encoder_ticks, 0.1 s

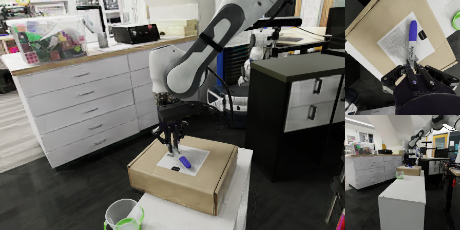R joints -36 54 29 -96 -33 138 45, 632 -93 99, -8 5 -100, 58 82 0, 18. Camera 268 481 561, 47 -76 -44, -86 -50 -7
1643,2665,2381,955,1668,3616,2560,18

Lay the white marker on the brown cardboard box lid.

1642,2668,2380,955,1667,3625,2559,60
